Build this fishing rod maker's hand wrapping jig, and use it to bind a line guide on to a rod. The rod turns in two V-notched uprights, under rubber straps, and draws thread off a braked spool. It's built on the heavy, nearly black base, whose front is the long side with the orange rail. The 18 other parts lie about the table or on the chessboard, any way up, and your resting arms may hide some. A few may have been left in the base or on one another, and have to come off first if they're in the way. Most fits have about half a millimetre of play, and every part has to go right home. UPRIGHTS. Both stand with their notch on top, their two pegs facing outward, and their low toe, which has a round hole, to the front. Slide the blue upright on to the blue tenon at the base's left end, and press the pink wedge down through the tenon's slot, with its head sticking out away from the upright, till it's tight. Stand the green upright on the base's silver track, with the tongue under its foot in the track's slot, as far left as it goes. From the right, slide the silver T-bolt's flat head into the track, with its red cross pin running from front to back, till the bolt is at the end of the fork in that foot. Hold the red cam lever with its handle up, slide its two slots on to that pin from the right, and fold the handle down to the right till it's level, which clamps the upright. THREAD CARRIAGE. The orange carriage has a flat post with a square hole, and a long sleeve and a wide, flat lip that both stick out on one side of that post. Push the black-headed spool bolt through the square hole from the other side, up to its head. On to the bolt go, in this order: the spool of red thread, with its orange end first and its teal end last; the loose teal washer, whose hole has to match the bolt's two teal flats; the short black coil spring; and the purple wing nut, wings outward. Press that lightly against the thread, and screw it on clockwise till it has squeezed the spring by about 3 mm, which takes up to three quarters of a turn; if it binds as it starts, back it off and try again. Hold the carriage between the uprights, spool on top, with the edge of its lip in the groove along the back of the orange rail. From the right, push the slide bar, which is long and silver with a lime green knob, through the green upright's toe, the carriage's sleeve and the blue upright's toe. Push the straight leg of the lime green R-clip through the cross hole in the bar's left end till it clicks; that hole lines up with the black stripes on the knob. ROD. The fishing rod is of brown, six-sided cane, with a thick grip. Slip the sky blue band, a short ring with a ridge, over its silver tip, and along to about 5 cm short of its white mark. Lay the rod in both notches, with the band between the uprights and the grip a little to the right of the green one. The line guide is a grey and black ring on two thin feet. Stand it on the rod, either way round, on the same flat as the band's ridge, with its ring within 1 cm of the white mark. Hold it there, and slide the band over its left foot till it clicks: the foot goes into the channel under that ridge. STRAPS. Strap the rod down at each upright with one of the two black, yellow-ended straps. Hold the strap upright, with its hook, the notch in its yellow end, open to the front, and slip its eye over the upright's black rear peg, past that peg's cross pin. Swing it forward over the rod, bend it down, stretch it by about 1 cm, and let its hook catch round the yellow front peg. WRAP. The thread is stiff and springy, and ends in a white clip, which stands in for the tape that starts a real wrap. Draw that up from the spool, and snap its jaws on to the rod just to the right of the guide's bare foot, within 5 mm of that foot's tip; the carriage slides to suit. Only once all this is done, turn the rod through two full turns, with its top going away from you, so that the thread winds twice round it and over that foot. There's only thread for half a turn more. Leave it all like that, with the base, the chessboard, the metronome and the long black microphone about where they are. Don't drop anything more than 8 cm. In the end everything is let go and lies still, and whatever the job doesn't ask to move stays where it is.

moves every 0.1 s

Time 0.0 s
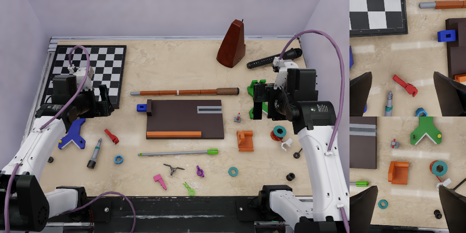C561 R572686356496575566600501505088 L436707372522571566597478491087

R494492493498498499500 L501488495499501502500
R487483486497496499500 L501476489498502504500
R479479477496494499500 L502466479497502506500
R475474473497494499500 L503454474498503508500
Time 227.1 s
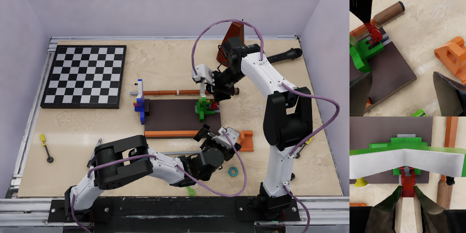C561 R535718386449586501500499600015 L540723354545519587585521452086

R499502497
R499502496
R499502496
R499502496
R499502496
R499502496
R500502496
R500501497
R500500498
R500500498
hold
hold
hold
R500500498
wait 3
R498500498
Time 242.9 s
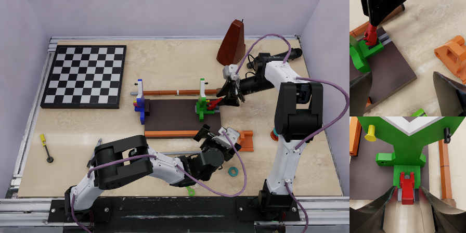C561 R537719386410544498497497600031 L540723354545519587585522452086

R504514500497504470500
R506513501498505470500
R507510502499505469500
R507507504501505469500
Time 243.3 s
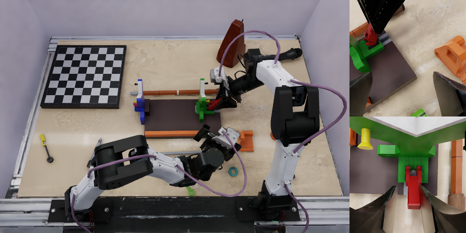C561 R537723384424565496497502600031 L540723354545519587585522452086

R508503507502505469500
R509500509503505470500
R509498509503505470500
R510498507503505470500
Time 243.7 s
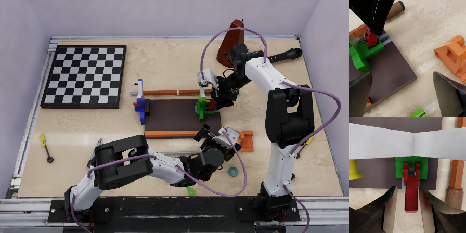C561 R537724384443582497497502600031 L540723354545519587585522452086

R510499506502505477500
R510500505502505484500
R511501505501505490500
R510501506501505493500
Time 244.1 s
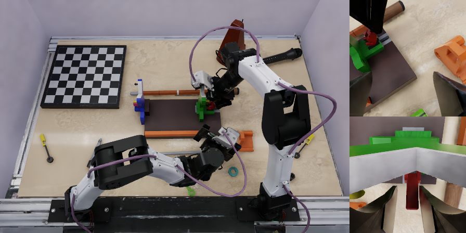C561 R537724384454589497498502600031 L540723354545519587585522452086

R507500506502504495500
R505500507502503496500
R504500506502503497500
R502499505502502498500
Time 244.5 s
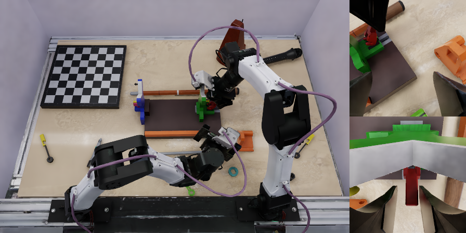C561 R539724384457590499501502600031 L540723354545519587585522452086

R501500503
R499500503
R498500503
R498500502
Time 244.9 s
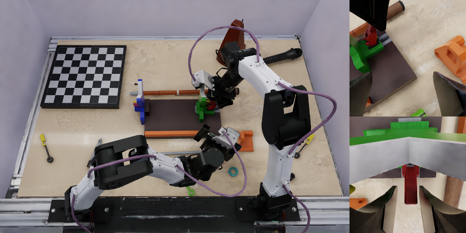C561 R540724385458591499502501600031 L540723354545519587585522452086

R498500502
hold
hold
hold
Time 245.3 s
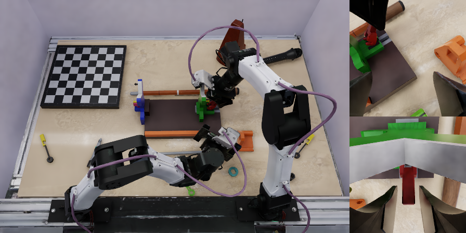C561 R539724385458591500502500600031 L540723354545519587585522452086

hold
hold
R500500499499499500468
R500500499499499500469
R500500499499499500480
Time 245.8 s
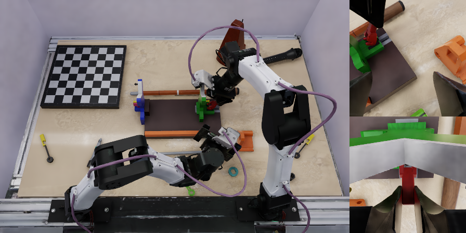C561 R539724385458591500502500600015 L540723354545519587585522452086

R500500499499500500486
R500500499499500500486
R500500499499500500486
R501501500500500506490
R502502500500500511490
R501504500500500517490
R501505499500500521490
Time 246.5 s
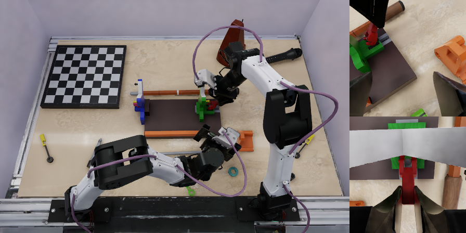C561 R540725386454589500502501600015 L540723354545519587585522452086

R500505499501500523490
R500505499501499523490
R499505499502499523490
R499505499502499523490
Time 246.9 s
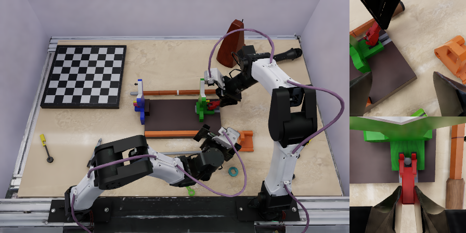C561 R541726386436577499502502600015 L540723354545519587585522452086

R498506499502499524490
R498506499501500525490
R498506499501500525490
R497506499501500526490
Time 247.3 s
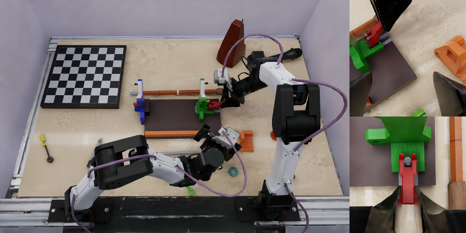C561 R541728386422563499502503600015 L540723354545519587585522452086

R497506499501500526490
R496506499501500526490
R496506498501500526490
R496506498502500526490
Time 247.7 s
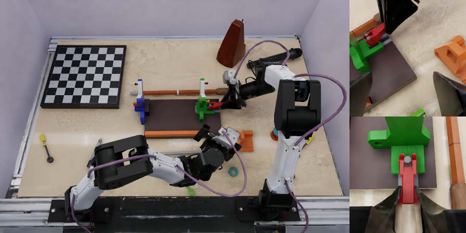C561 R541729386412548499501504600015 L540723354545519587585522452086

R495504499502501520490
R495502499502500514490
R495500499502500508490
R496500499502500506490
